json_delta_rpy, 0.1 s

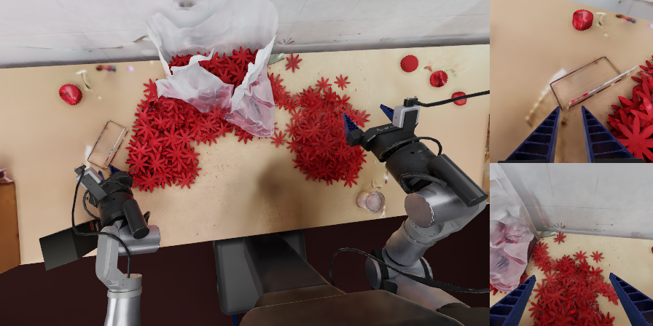R 441 -220 250, 81 13 -57, 14 -99 -2, 103. L 370 492 63, 66 41 -63, 50 -87 -4, 32. Camera 318 168 892, 4 -11 -99, -10 -99 10

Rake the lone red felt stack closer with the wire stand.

{"left": {"position": {"x": 1.1, "y": 0.8, "z": -2.5}, "rotation": {"roll": 0.4, "pitch": -0.8, "yaw": -0.9}, "grip": 0.30}}
